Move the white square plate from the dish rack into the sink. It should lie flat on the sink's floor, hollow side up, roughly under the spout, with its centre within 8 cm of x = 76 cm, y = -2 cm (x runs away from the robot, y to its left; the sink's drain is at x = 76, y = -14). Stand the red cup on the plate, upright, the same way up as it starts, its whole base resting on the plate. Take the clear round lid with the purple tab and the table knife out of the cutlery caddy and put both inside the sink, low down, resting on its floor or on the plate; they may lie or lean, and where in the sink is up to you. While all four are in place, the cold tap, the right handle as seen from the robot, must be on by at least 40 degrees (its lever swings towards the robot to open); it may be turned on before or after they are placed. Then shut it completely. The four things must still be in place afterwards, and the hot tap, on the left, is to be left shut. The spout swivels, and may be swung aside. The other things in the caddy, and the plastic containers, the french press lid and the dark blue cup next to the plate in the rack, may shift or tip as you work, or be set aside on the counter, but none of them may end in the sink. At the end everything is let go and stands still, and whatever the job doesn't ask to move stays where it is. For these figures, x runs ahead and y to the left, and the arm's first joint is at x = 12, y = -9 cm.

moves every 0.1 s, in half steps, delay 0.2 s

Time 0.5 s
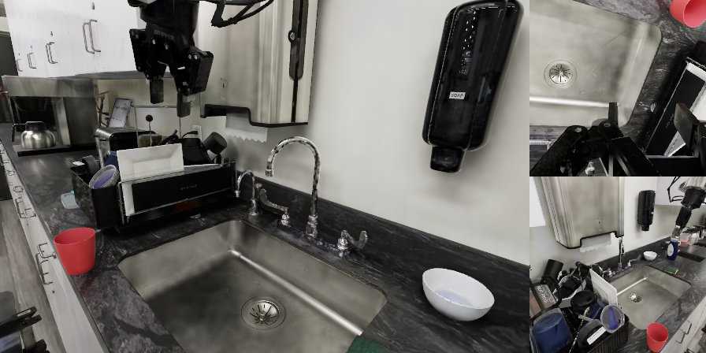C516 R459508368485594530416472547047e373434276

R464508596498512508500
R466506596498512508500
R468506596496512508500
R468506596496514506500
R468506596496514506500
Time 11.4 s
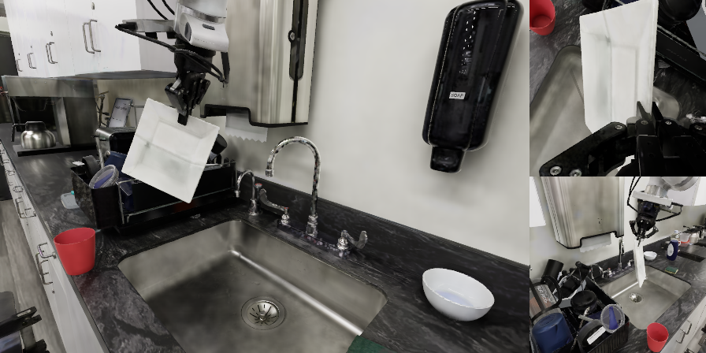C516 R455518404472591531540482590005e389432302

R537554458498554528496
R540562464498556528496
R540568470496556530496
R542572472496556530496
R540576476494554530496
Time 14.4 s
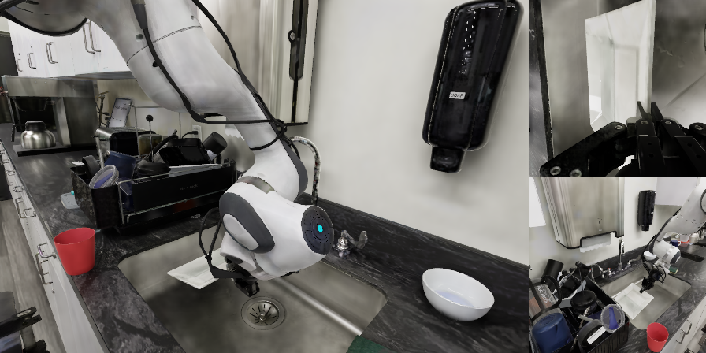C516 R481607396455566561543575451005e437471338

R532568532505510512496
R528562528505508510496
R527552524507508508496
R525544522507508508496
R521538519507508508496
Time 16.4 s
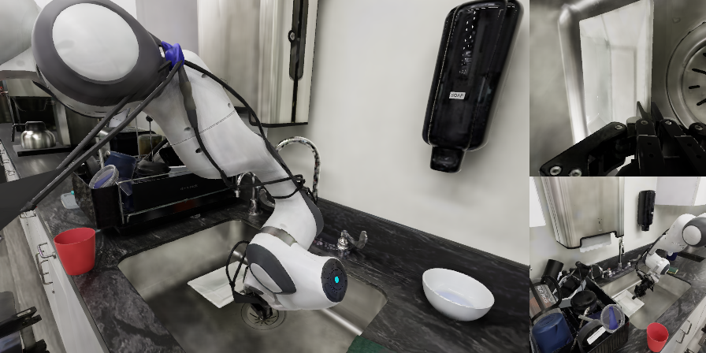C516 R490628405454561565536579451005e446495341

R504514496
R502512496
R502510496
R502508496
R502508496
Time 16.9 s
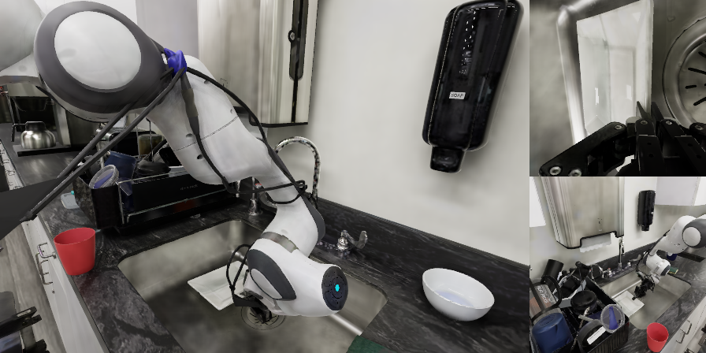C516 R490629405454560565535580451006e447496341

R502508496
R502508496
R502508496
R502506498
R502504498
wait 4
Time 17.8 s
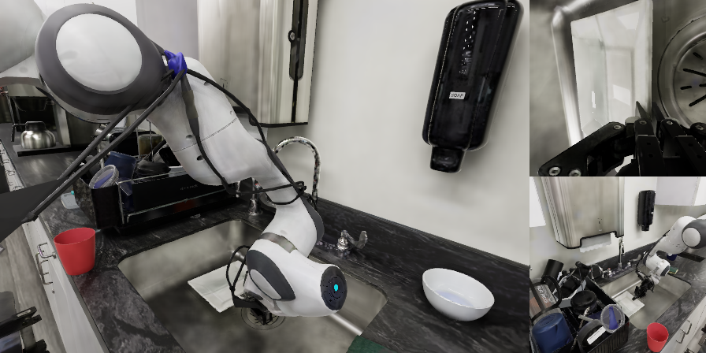C516 R490630405455561565535579450007e447496341

R498498498500500500520
R498498498500500500520
R498498498500498500519
R490484505506496502510
R491476509508496502500
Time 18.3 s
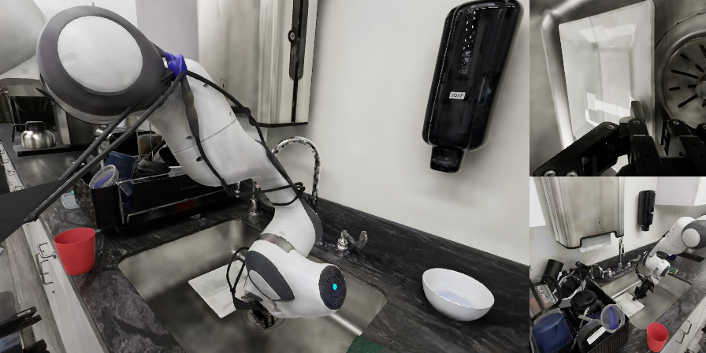C516 R491633403457564563535577446025e447497341

R492476507508496504500
R490478505508496504500
R492480504506498504500
R496484502
R498486500
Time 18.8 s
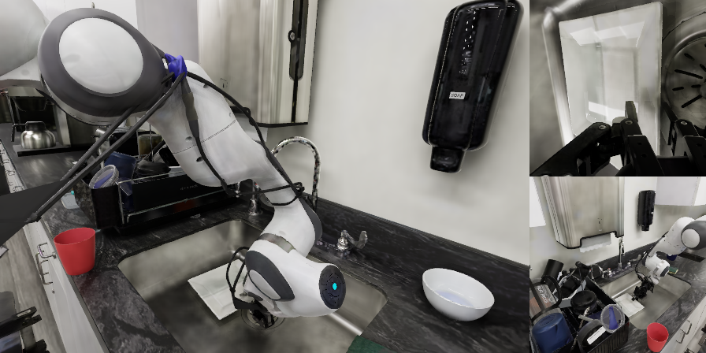C516 R491631404455563564535578448026e447497342

R498490500
R498492498
R511496479
R522498461
R531474444
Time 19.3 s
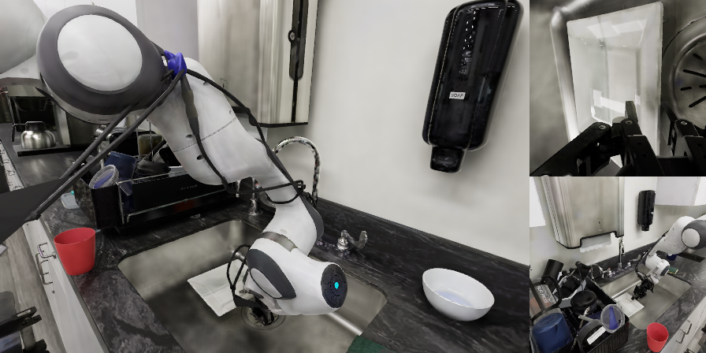C516 R491630405454562564535579449026e447496341

R538450436
R532412434500498496500
R522384435496498494500
R498366442493494484510
R479356451488490473510
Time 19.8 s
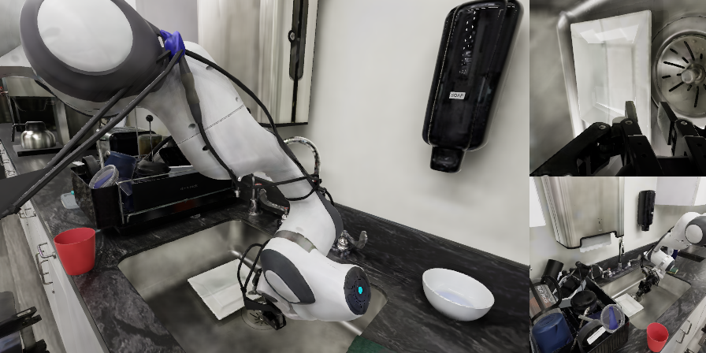C516 R498619394455561565535579450026e447489336

R458366459488482463508
R446380467487476453500
R432400472487472449500
R422414469487472449500
R410426468487470449500
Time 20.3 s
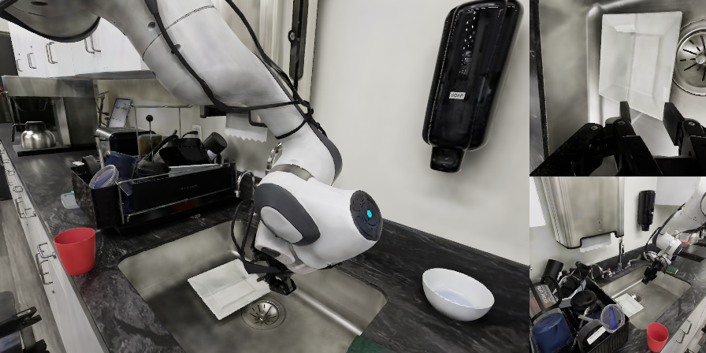C516 R496593388461571558554569452037e435465333

R402434464487468449500
R400446466489468451500
R402454468489468453500
R424464471490476463500
R427470474490476463500
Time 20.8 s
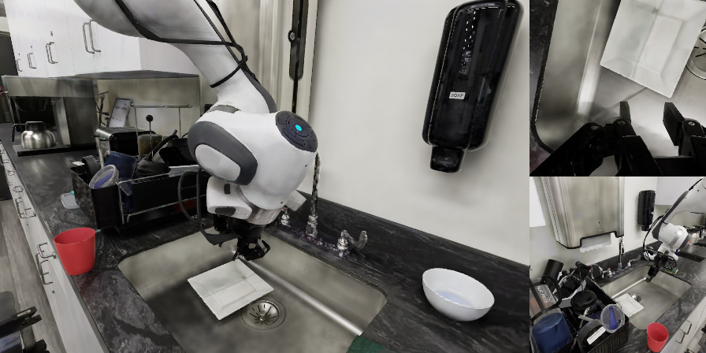C516 R478582385471584546579548463037e416446327

R429472476490474463500
R441478480492476465500
R435476484492474465500
R431476486490472463500
R442478490492476467500
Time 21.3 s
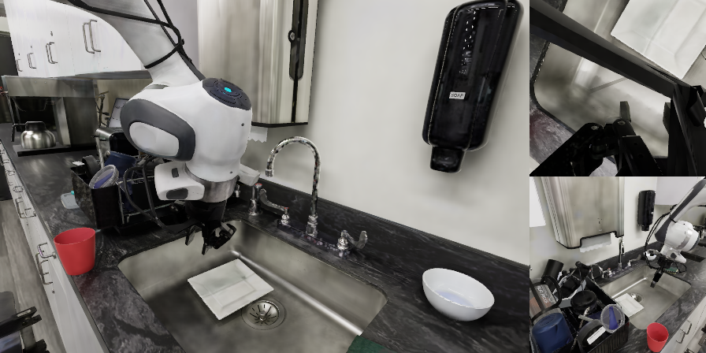C516 R463578381479591536591532474037e402437318

R436474494492476467500
R432472496492476467500
R444472499494480472500
R436470500494480472500
R434468500492478469500
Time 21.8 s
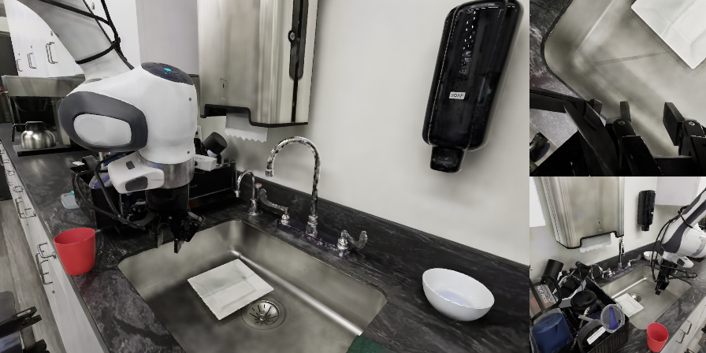C516 R448577378487596525599515492037e394433308

R444470503494482474500
R438470506494478474500
R436468504494476472500
R449470507496480474500
R443470509495480476500
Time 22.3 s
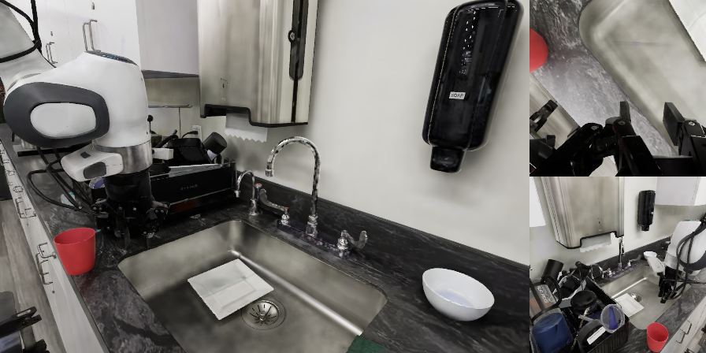C516 R433576376496599514599502510037e386431300

R439470510493476476500
R447472511495478480500
R439474512495476482500
R433472514495474486500
R431472518497474488500
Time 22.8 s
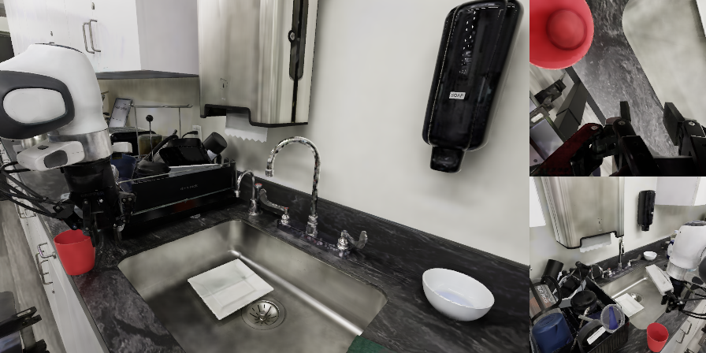C516 R420574375506600507596492528037e377431294

R420474525499474490500
R412474531500474492500
R408476532502476494500
R426478532504482496500
R434480534506492496500
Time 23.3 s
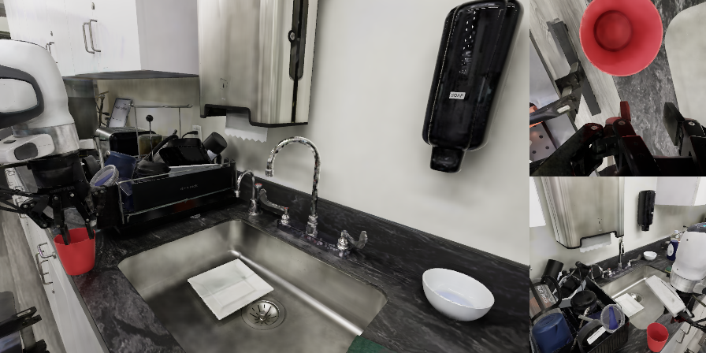C516 R405573376510599503588489546037e372432289

R440482534506498498500
R442484535506500500500
R446484535506502500500
R452482537506502502500
R458482537506502502500
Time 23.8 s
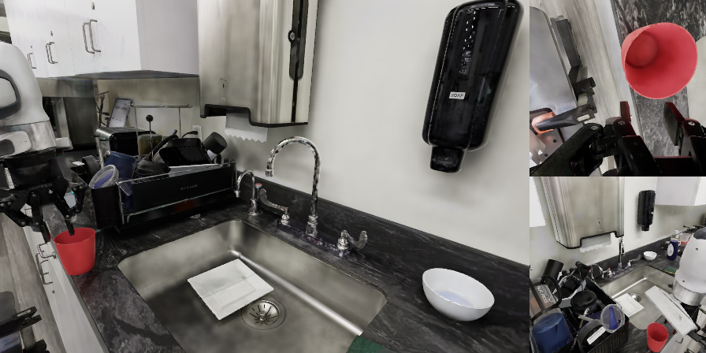C516 R396573377512599504585488551037e371432288

R460482538506502502500
R460482538506502502500
R460482538506502502500
R460482538506502504500
R464482538506504504500e488502505
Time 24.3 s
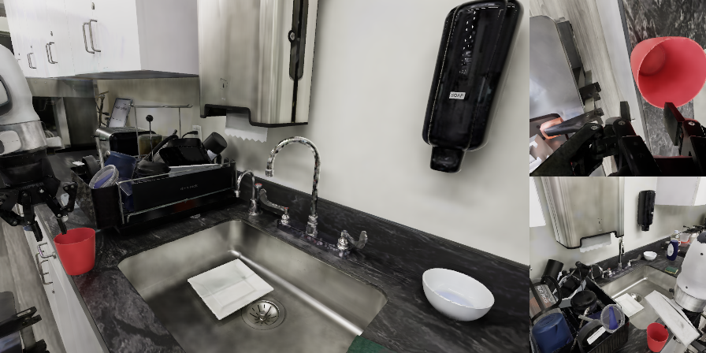C516 R392573378513599504585487551037e370432288

R468484536506504504500e488502505
R476484535506502502500
R486482533
R490482533506502502500
R490482533506502502500
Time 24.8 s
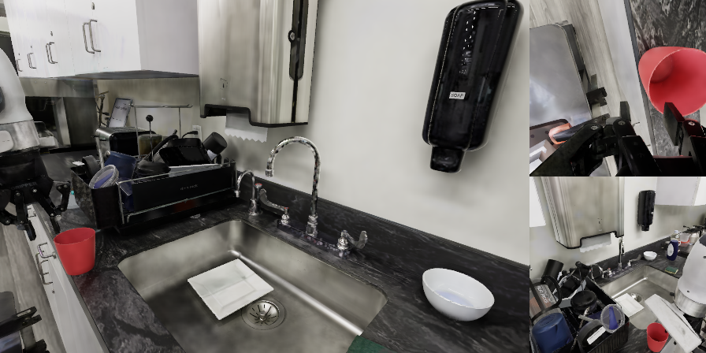C516 R389573378512599504585487551037e369432288

R490484527
R493490518
R496496508
hold
hold
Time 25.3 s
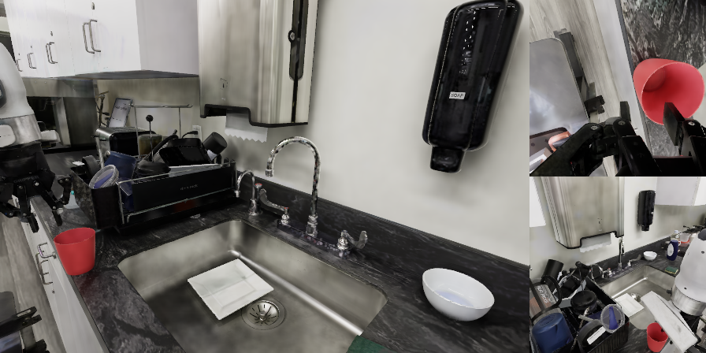C516 R388571383511599507586487549037e368432288

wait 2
R502528502
R504554506
R505566510
R505572512
R501560512
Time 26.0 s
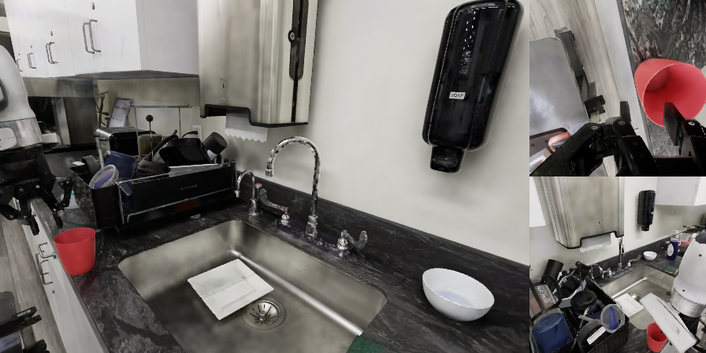C516 R388574382512599505586487550037e369432292

R497546512
R495530514
R493520514
R493512514506502500464e499502522
R493508512506500500464e495502516
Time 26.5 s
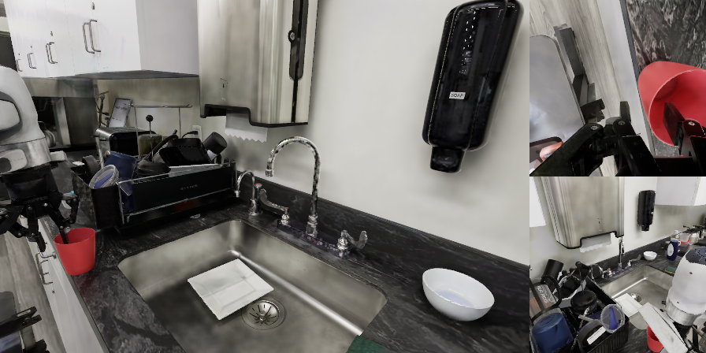C516 R389582382511599504586488550037e373432303

R495504512506502500467
R495502510506500500477
R495502510506500500486
R495502510
R496504506
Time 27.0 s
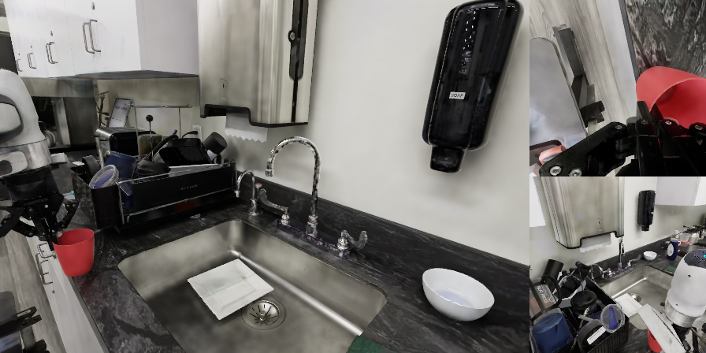C516 R389583383512599505586488550004e372432305

R496504502
R498504498
R498504496
R498504496
R498502496
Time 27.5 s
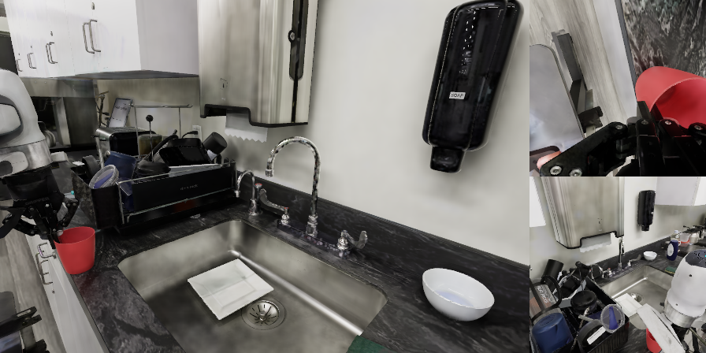C516 R389583384511599507586487550004e372432305

R500478492
R503454490
R509424481
R516396473
R515408477
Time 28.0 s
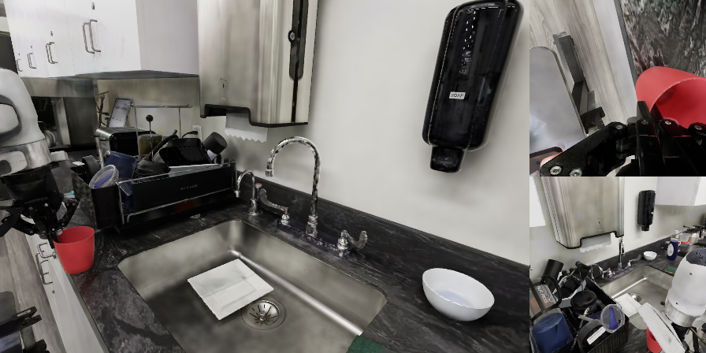C516 R389581384510599506587488548004e371432302

R507430480502494498496
R501456482500494500496
R497474484498494502496
R495482488498494504496
R494482492498494504496
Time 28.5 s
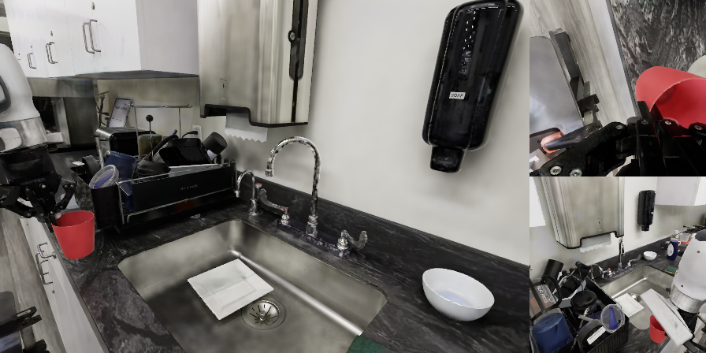C516 R391572382513599507587485548004e366433289

R494484494
R496486496
R498492498
hold
hold
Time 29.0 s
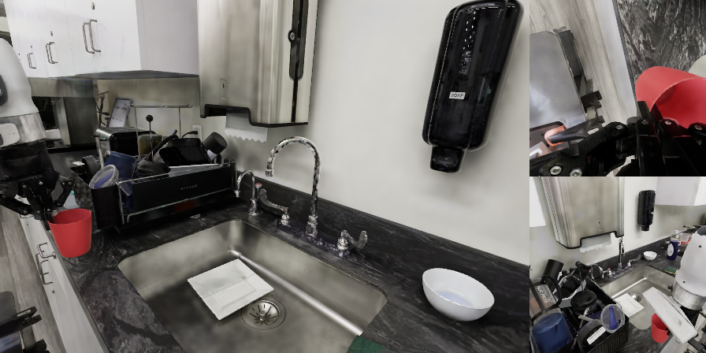C516 R391569381511599506586487550004e365433286

hold
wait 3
R529502510498490500496
R557502520498478500496
R559502520498480500496
R574504529498476500496
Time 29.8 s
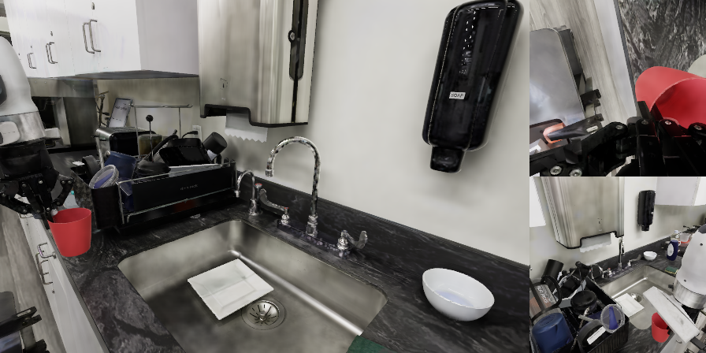C516 R393569380511599507583488554004e366433286

R584504537498470500496
R594506542498466500496
R601508544498464500496
R603510546498462500496
R603512546498462498496
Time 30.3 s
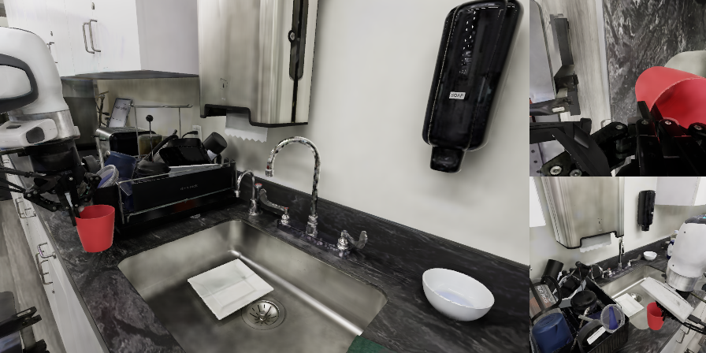C516 R406568383508599507573489568004e371432291

R603512546498462498496
R605512545498462498497
R605514545498462498496
R608514543498462498496
R610516543498460498497
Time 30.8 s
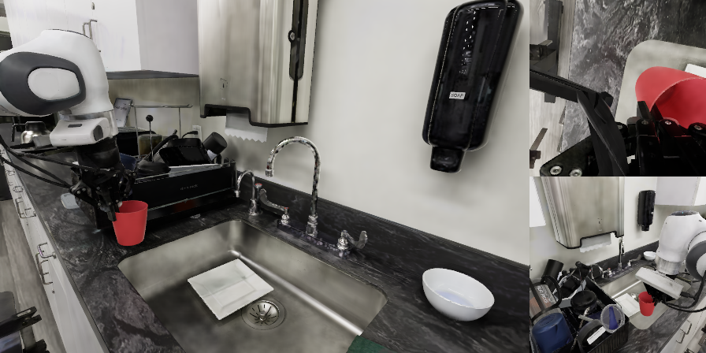C516 R423567389506600508554490583004e379431299

R608516541498462498496
R608520541498462498497
R608522541498462498497
R604524540498462500497
R604528540496464500497
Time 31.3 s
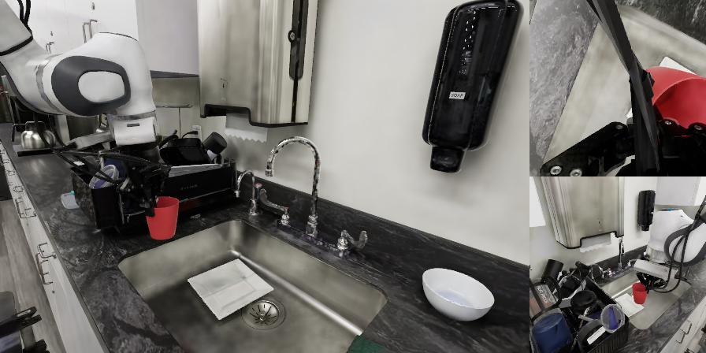C516 R441567394505599510532489594004e388432308

R602532538496464500497
R600536538496464502496
R598544538496464502497
R598550538496462502497
R596556536496464502496
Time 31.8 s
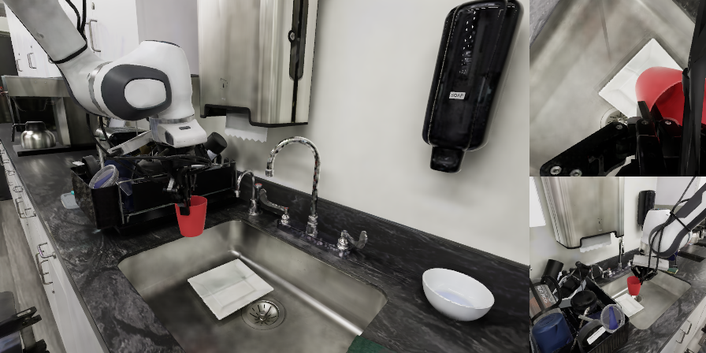C516 R458568400504599511508488599004e397436317

R588572535496464504497
R578584537498462504497
R570592536498464504497
R554604537500466504497
R544612537500468504497
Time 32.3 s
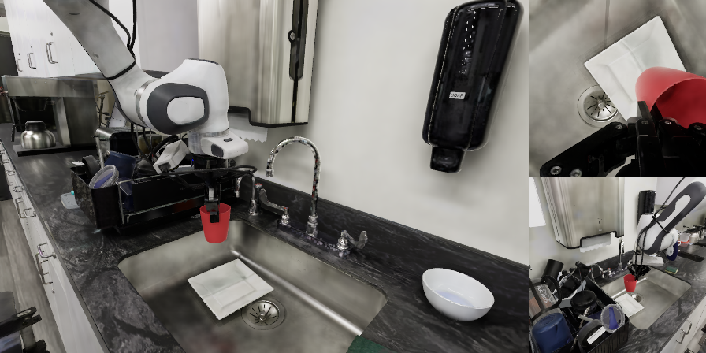C516 R473577404502599511484490598004e408442327

R536618536502470502497
R528596532504480502497
R526598528504488502497
R524602526504494502497
R525608524504496502497e557574544
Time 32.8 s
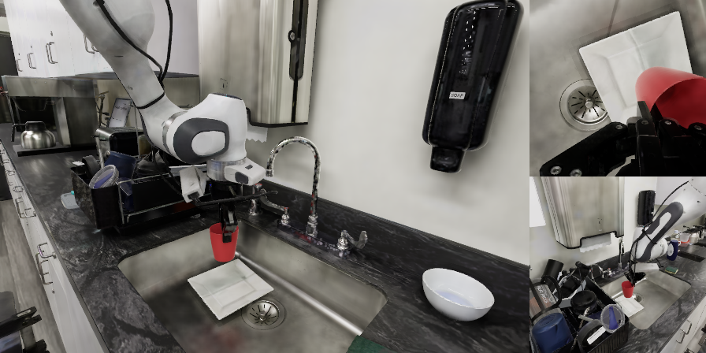C516 R478592407498600510468490594004e419452335

R521598521e550568539
R517594519
R515584515
R511578511504500500497
R509570509
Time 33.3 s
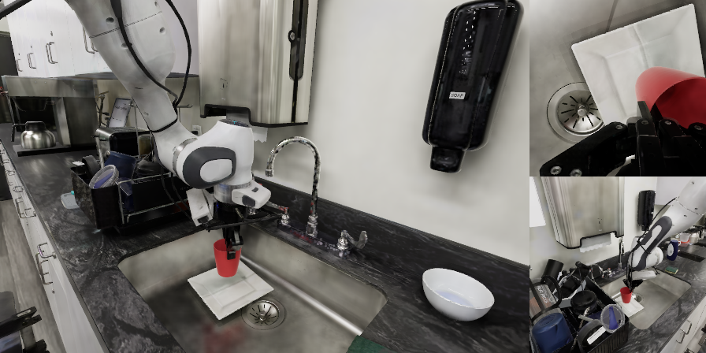C516 R481605409497599510466489593004e425460340

R509562509
R509556509
R508550506
R508548506
R506548504504502502497
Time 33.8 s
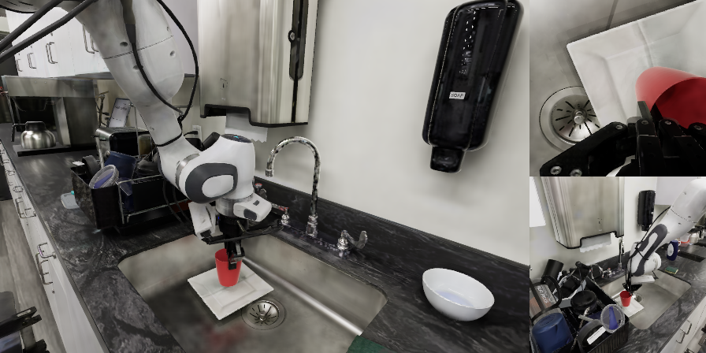C516 R481612410497599510465489593004e428465342

R506548504
R506544504
R504538506
R502532508
R502528508
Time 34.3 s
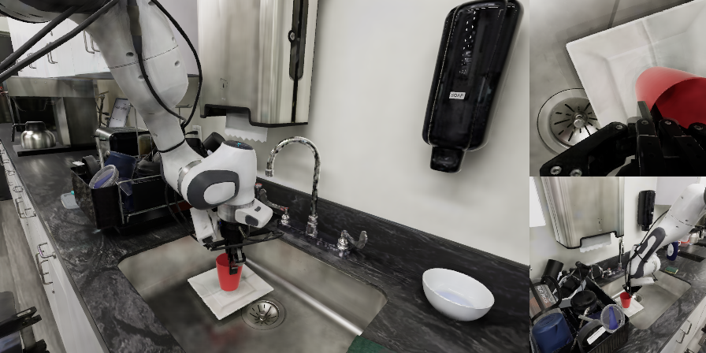C516 R482615410496599510465489593004e430468343

R500528506
R500526504
R500518502
R502510502
R500506502
